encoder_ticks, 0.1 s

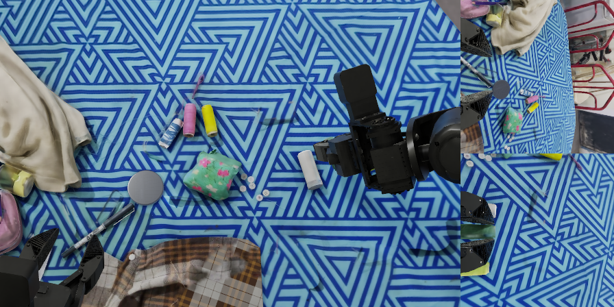R joints -46 -49 60 -103 -109 39 -58, 491 -184 63, 45 4 -89, 7 -100 -1, 21. L joints 16 15 15 -150 -7 73 -44, 413 248 184, 74 -35 -57, -42 -91 0, 50. Camera 160 86 1098, 33 -9 -94, -27 -96 0
1524,1491,2733,878,811,2486,1388,21,2228,2215,2214,340,1963,2873,1542,50

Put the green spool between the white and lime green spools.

1554,1489,2721,889,841,2488,1408,9,2228,2215,2214,340,1963,2873,1542,50
